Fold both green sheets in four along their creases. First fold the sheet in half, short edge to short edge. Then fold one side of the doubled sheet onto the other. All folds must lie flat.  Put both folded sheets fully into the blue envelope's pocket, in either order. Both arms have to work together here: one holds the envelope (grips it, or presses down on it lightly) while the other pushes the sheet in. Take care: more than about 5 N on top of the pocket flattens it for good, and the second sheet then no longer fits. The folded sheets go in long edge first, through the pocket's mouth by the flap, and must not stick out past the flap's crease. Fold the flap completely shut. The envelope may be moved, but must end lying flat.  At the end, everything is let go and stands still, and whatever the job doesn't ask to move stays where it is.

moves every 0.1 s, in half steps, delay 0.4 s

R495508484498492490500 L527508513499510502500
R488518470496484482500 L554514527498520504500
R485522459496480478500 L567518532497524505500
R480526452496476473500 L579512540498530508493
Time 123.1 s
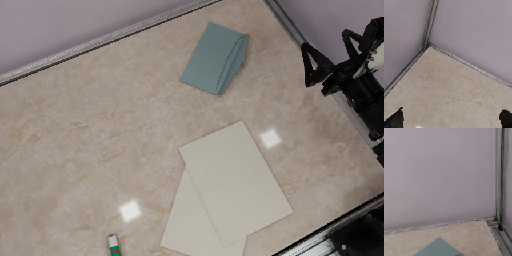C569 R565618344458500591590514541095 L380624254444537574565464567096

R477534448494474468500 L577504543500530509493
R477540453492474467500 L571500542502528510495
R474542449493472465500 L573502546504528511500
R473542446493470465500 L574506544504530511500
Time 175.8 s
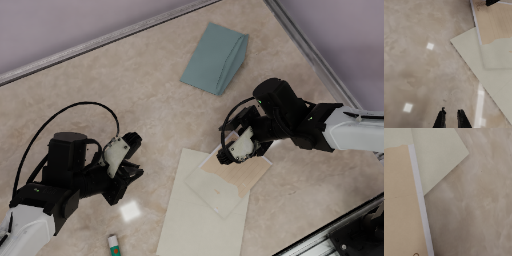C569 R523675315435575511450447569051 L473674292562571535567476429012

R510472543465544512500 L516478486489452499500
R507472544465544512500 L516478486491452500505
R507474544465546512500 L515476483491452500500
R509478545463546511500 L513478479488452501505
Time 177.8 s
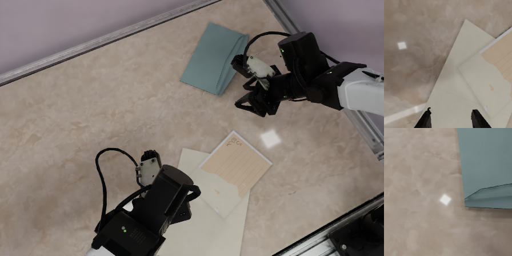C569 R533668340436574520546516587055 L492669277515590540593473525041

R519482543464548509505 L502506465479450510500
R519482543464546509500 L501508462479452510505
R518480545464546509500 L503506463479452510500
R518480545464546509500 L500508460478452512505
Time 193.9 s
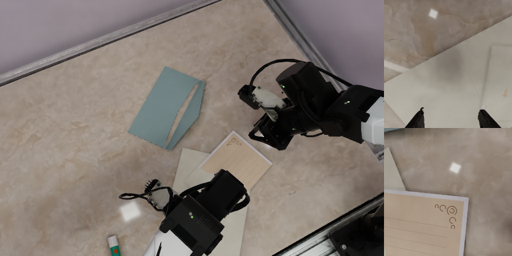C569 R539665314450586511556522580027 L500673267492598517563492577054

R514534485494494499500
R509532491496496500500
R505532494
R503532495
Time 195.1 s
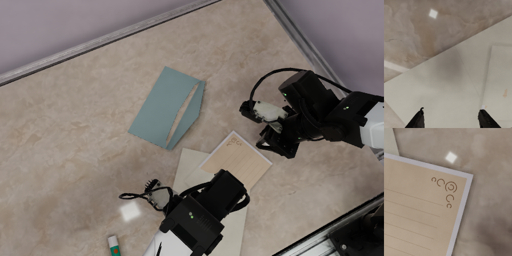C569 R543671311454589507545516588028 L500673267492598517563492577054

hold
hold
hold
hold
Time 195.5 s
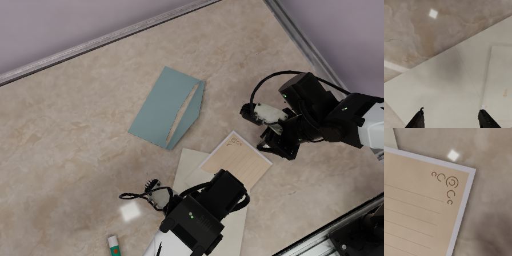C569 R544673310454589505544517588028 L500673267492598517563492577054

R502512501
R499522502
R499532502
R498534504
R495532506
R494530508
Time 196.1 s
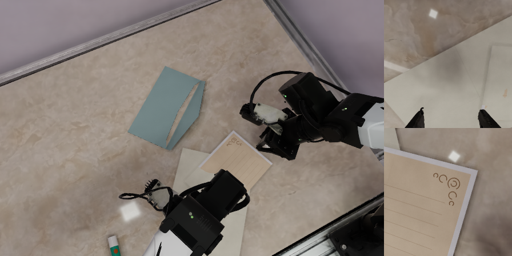C569 R543674310454589505544518588028 L500673267492598517563492577054

R491524509
R492518507
R493512505
R494512504
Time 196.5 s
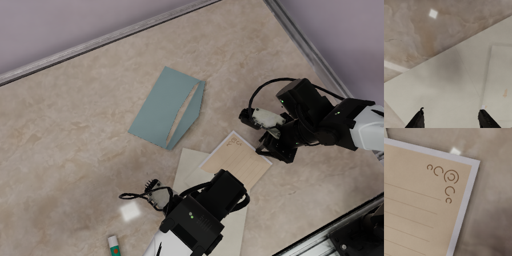C569 R544679309455589504544518588028 L500673267492598517563492577054

R495514502
R496516500
R496516500
R496514500
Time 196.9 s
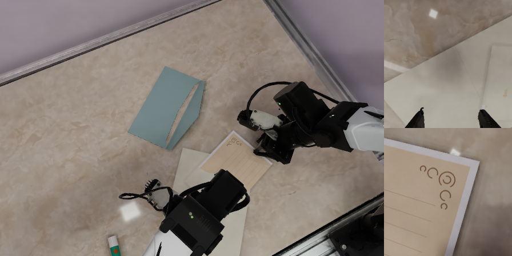C569 R543683310454589505544518588028 L500673267492598517563492577054

R488512489 L499502502
R482512478 L499504502
R478512469 L499506502
R474512462 L500508500
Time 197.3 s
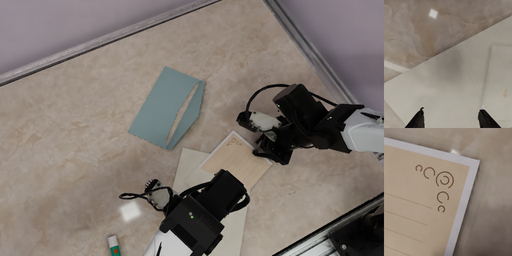C569 R543684310454588505544518588028 L500673267492598517563492577054

R479514462496504494500 L498512499
R480514465496506494500 L498514499
R483514467497506492500 L498516499
R485514468497506492500 L498518499
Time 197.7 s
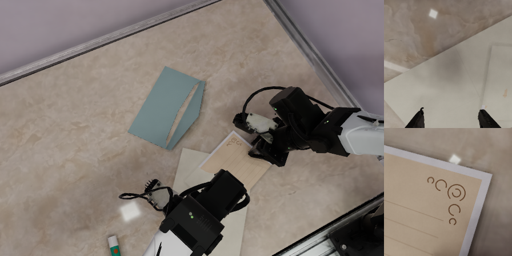C569 R540684309451587506542518589028 L500673267492598517563492577054

R486514470497508492500 L498520499
R488514471497508492500 L498522499
R488514471497508492500 L497524501
R486514470497506492500 L496526500
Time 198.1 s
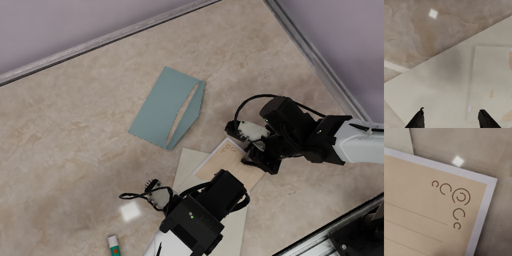C569 R535684304451587505540518590028 L500673267492598517563492577054

R486514470497506492500 L495528497
R486514470497506492500 L495530497
R493514479498508490500 L495526497
R495514479498508490500 L494524499
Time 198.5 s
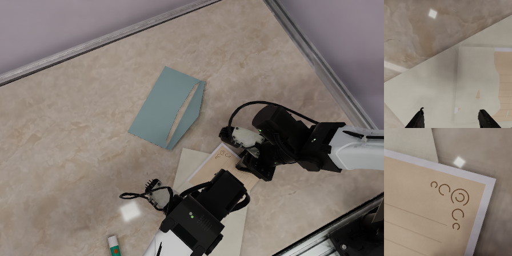C569 R532684300450587505541518590028 L500673268492598518563491577054

R496514480496506489500 L494524499
R493514479496506489500 L494526499
R493514479496504489500 L494524499
R491514478496504489500 L494524499
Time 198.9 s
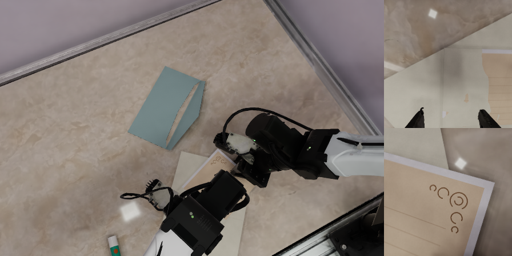C569 R529684297450586505541518590028 L500675268492598518564491577054

R493514479496504489500 L492526498
R496514480496506489500 L492524498
R501514485496506489500 L492524498
R505514487496504489500 L492522498
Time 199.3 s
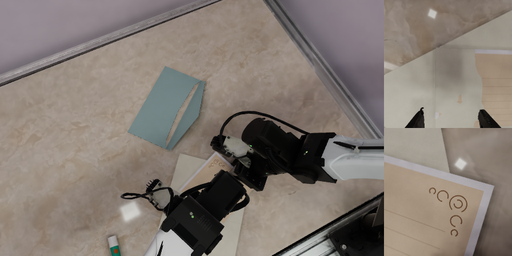C569 R527684295450586506541518589028 L500675268492598518564491577054

R505514489498504490500 L492520498
R505514489498504490500 L492518498
R505514489498504490500 L496510500
R507514490496504489500 L498504504
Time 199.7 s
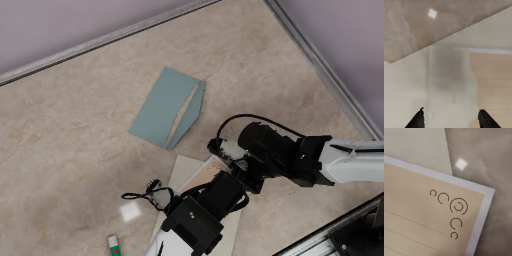C569 R525684294450586506542518589028 L500676268492598518564491577054

R507514490496502489500
R507512490496502491500
R509512491496502491500
R511512492497502492500
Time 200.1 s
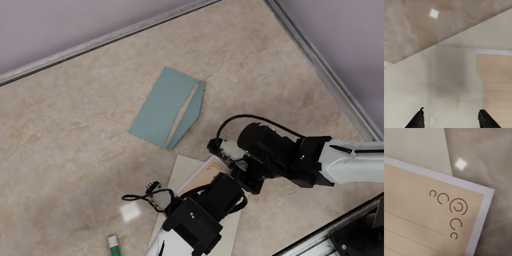C569 R525684294450586506542518589028 L500679267491598517564493577054

R513514493498502490500
R513512493498502490500
R513514493497502492500 L490504497
R513512493496500491500 L481510497498504499500
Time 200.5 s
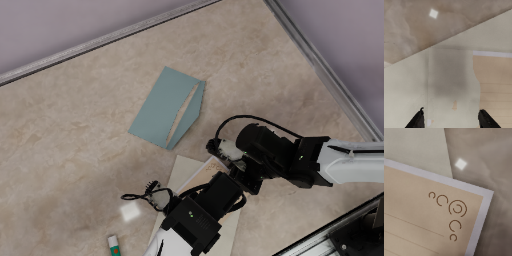C569 R524684294450586506543518589028 L499679267492598517564492577054

R513512493496500491500 L472516497
R513512493496500491500 L470508501501506498500
R513512493496500491500 L485490508505506494500
R513512493497500492500 L499476511508504493500
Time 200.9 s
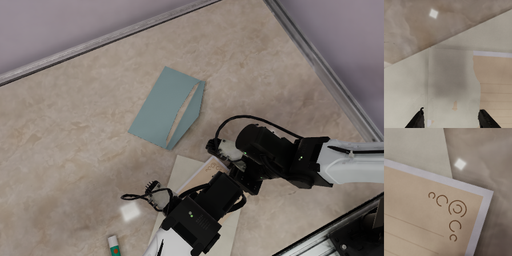C569 R524684294450587507543518589028 L499680267491598516564493577054

R513512493497500492500 L506474510510504494500
R513512493497500492500 L506478510508502493500
R513512493496500491500 L505480507507502495500
R513512493497500492500 L505484507507500495500
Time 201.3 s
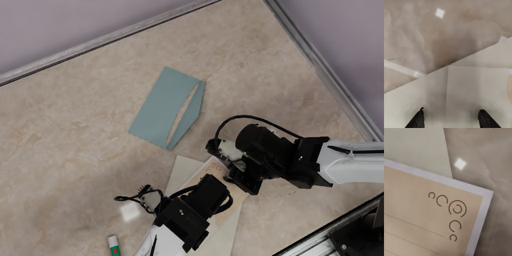C569 R524684294450587507543518589028 L494686266489599512565498576054

R513512493497500492500 L505488507507500495500
R513512493497500492500 L505490507507500495500
R513512493497500492500 L505494507507500495500
R513512493497500492500 L505498507506500496500
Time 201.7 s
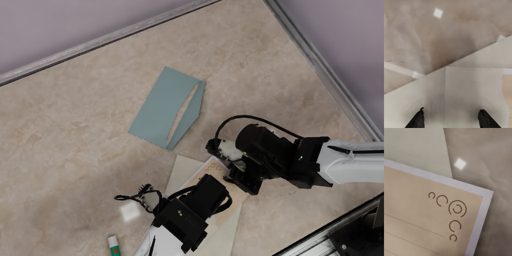C569 R524684294450587507543518589028 L494686266490599513566496575054

R513514493497500492500 L505502507506500496500
R513512493497500492500 L505502507506500496500
R513512493497500492500 L505502507506500496500
R513512493497500492500 L505500507506500496500
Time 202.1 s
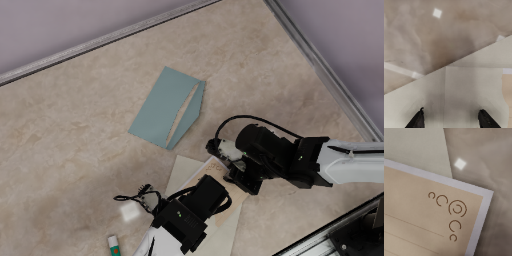C569 R524684294450587507543518589028 L494686266491599514566496575054

R513512493497500492500 L505502507
R513512493496500491500 L505502507
R513512493497500492500 L505502507
R513512493497500492500 L505500507
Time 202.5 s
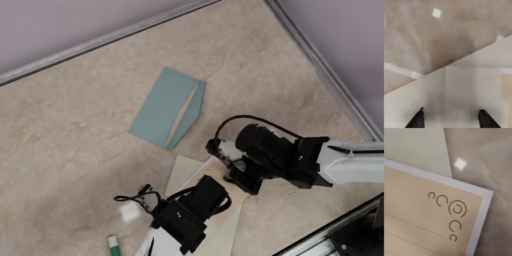C569 R524684294450587507543518589028 L494686266491599514566495575054

R513512493497500492500 L505502507
R507514490497500492500 L511500514504500496500
R503516490497500492500 L519500521506500496500
R497518487497500492500 L525500526506500496500
R493520487496500491500 L530500533507500495500
R494522486496502491500 L532500534506500496500
R496524487496502491500 L532502530504500496500
R502524483496500491500 L533500532507500495500
R505524480493498492500 L538500535510500494500
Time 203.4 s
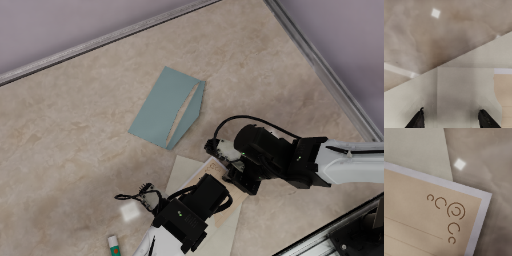C569 R523684294450587507543517589028 L495686267492598515566494575054

R508524479493498492500 L541500539512500490500
R508524479493498492500 L544500542514500489500
R509524478492496494500 L548500547515500488500
R509524478490496493500 L552500548516500486500
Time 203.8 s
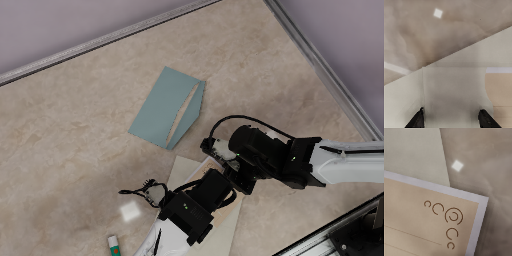C569 R521684294451587509545516588028 L496686268489599513566497575054

R507524477490496493500 L552500548519500485500
R508524475490496493500 L551502546519500485500
R511524474490496493500 L537504532515500488500
R513524475491496491500 L529506522511500492500
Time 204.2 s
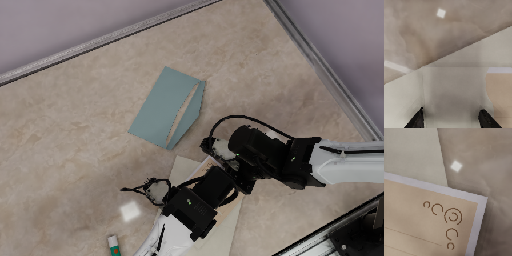C569 R521684295451587510545515588028 L496686269487599510566501575055

R513524475491496491500 L525506517508500493500
R514524476491496491500 L526506515508500493500
R514524476489496490500 L525506517508500493500
R514524476489496490500 L526506515508500493500
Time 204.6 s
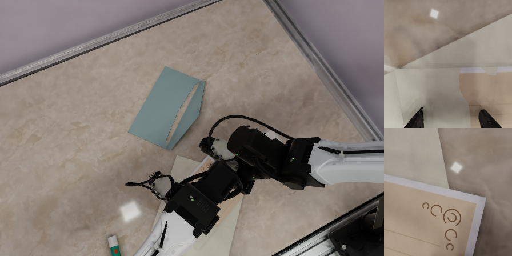C569 R520684295450586511545515588028 L499685273491598515566495575055

R514524476489496490500 L523506516507500495500
R514524476491496491500 L519506512504498496500
R514524476491496491500 L517506511504498496500
R514524476489496490500 L513508509
R514524476489496490500 L513508506
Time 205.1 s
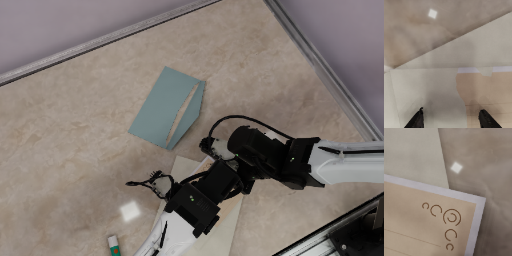C569 R520684295450586511545515588028 L500685274492598516566493575055

R514524476489496490500 L513508506
R513522479489496490500 L512498504504496497500
R510520485489496490500 L508488502504492497500
R508518488489496490500 L507480499503488499500
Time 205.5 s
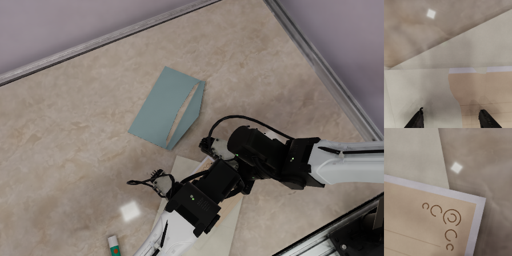C569 R520684295450586510545515588028 L501685275493598517566492575055

R506516492491496491500 L506470496501486498500
R507514495491496491500 L493470483500490500500
R510512498492496489500 L478470464499494502500
R511512496494496490500 L464472451
R513512497494498490500 L460470446
R515512496495498493500 L469468455
